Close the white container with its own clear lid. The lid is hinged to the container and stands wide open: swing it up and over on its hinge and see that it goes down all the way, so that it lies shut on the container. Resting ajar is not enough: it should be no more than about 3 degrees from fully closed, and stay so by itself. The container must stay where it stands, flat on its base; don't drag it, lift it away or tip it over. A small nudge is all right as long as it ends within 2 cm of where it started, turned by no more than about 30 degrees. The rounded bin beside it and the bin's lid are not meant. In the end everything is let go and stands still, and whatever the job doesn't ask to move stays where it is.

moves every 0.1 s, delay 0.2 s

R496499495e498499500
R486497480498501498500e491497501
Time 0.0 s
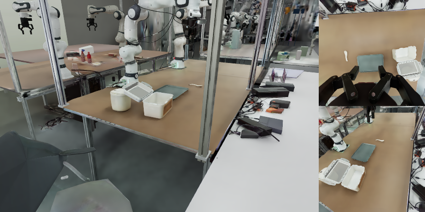C523 R560545656495600502445499417064e459488712

R468494458496501497500e480494503
R448492439494502495500e468492507
R429492428493502494500e460491509
R411494423492502492500e452492513
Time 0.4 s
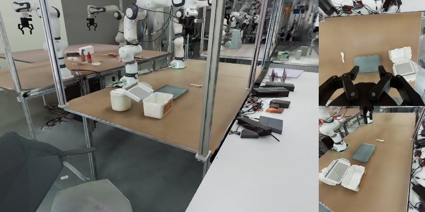C523 R551543644498600498443497418064e454487713

R392499425492502492500e444494516
R376505432492502491500e439498521
R366516444492501490500e436503525
R363529460492499489500e434510530
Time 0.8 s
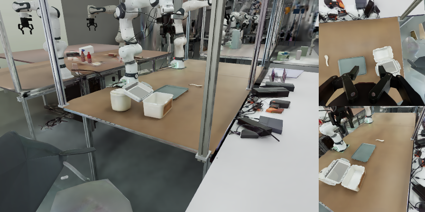C523 R511541612508599487439495421064e435485718

R368544479492498487500e433517534
R383557496492497486500e435524537
R403567512492496485500e438531539
R429572523491495485500e443538539
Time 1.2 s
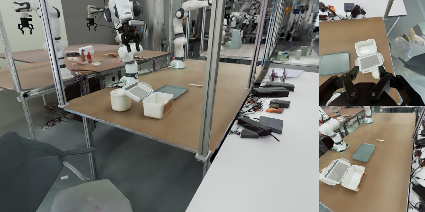C523 R454555597524594477439497421064e409489731

R456571529489494484500e450542540
R481565532488494485500e458545539
R501556531488494485500e466545535
R515543528487494486500e473544531
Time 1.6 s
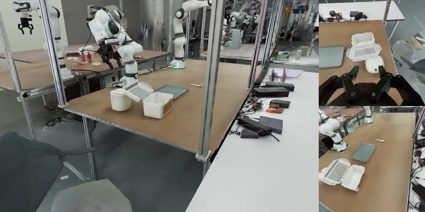C523 R427584607547583468444499417064e387504746

R523531523488495488500e479540526
R524519519490497490500e486534522
R521510513492498493500e491525515
R512505506495499496500e495514508
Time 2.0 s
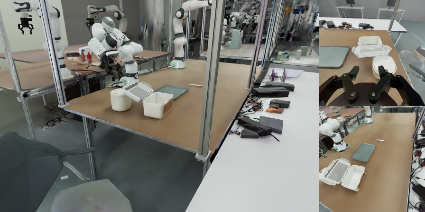C523 R434600618564566460451496413064e377521758

R505502502e498506503
hold
hold
hold
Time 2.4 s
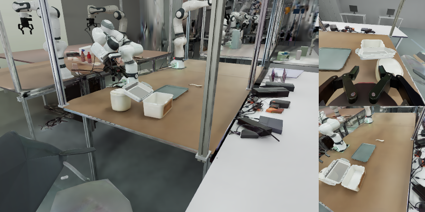C523 R438602621568560458452493413064e375527762

hold
R507510495500499500460
R514522491500499500460
R520530487500499500460
R521530486501500501460
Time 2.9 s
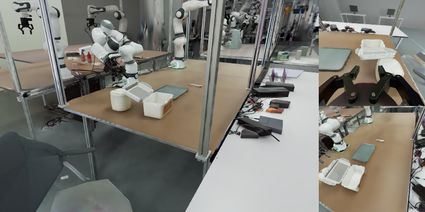C523 R440604620568560458452493412059e373526759

R516523489501500501460
R516522489500500501460
R520522488500500500465
R514516492500500500471
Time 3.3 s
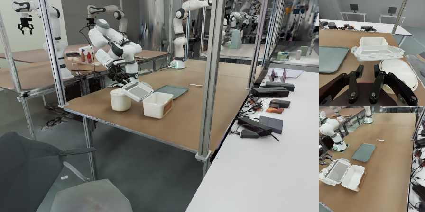C523 R448615615568561459453494412032e368525742

R512513491500500500478
R510513492500501500484
R513506494500500500491
R512492493
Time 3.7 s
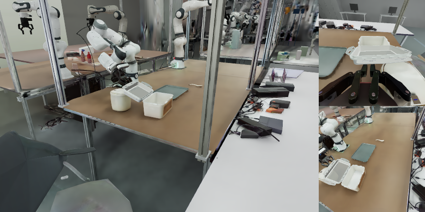C523 R454621612568561459453494412006e366525731

R502481497
R499479501
R504476501
R506474499
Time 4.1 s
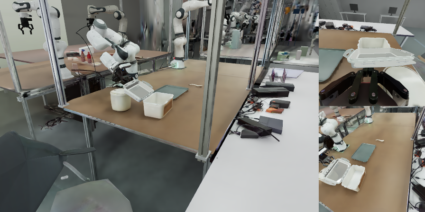C523 R458618609568560459453494412000e367524726

R508473498
R509473497
R513474496
R515475494
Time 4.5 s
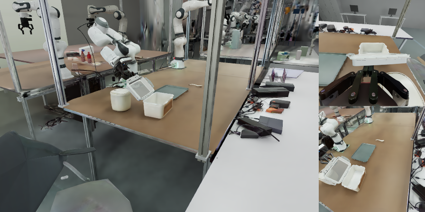C523 R461607608569560459453494412000e369521730

R518477492501500502500
R520478491502500504500
R523482490504500506500
R524484489505499508500e524473481
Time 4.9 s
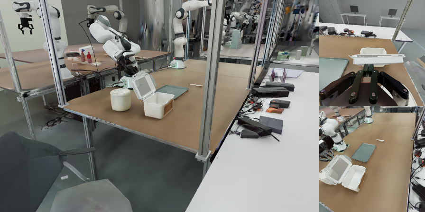C523 R468596606568561459453493412000e372516729

R525488488506499510500e529471477
R526490487506499511500
R529495486507499513500
R531497485508499513500
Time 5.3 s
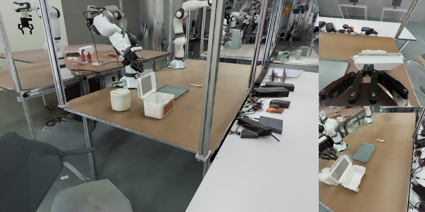C523 R479590601561571465455494411000e383505720

R531501484509499514500
R529505484509499515500
R518505489506500510500
R518508489505500509500
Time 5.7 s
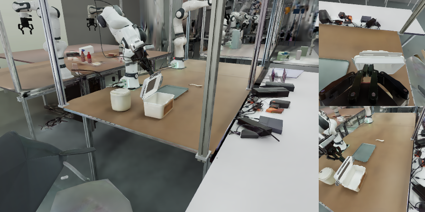C523 R492589596546585474458495409000e402494709

R518514490507499511500
R518511489506499510500
R519507490504500507500
R506513495504500505500
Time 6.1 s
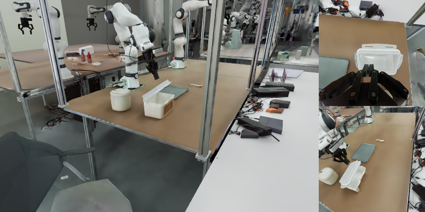C523 R500593592532593482460497409000e420489701

R508515492505499506500
R514509492504500507500
R506507496503500504500
R503514493503500504500
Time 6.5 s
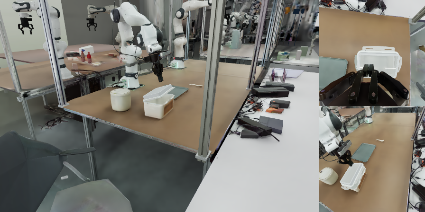C523 R506597589524596488460498408000e432490695

R509519493504500507500
R516525494505500507500
R507521493503500505500
R497511495
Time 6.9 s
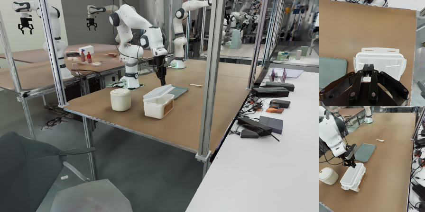C523 R510604588516598493460500408000e432495685

R501511500
R502512501
R501514500
R500513500
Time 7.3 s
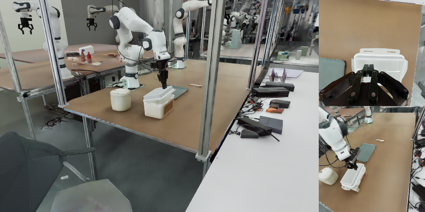C523 R511609586513599494460500408000e432499679

R499510500
R499509501
R499507501
R499507501
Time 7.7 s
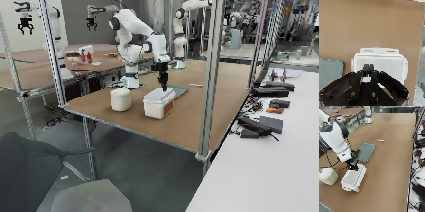C523 R511613586513599494460500408000e432500677

R499507500
R499507500
R499504500
hold
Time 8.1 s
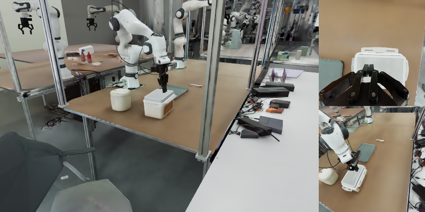C523 R511615586513599495460500408000e432501676

hold
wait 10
R497485501500500500515
R495469502500500500515
R493449504500500500540
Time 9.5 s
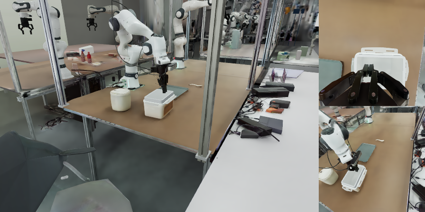C523 R511615586513599494460500408001e432500677

R493443506501500500540
R494450506501500500540
R494457504501499500540
R498477503501499500537
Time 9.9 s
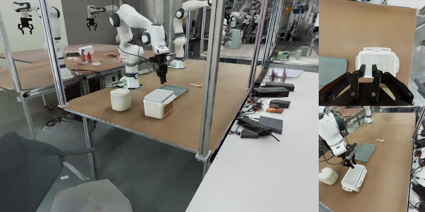C523 R508597587512599494460499408023e432495685

R500491502501500500531
R501501501501500499525
R501500500500500499519
R501498500500499500513
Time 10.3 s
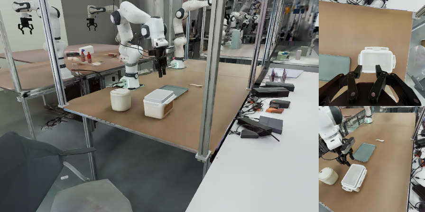C523 R507589587512599495460500408048e433492689

R501498501500499500506
hold
hold
hold
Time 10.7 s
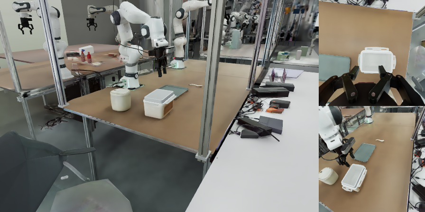C523 R507589587513599495461500408064e433493689

hold
hold
hold
hold
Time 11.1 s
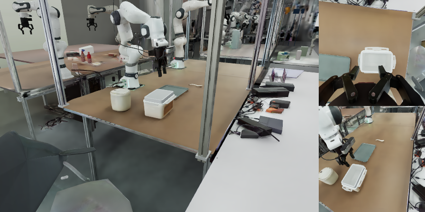C523 R507589587513599495461500408063e433493689

hold
hold
hold
hold
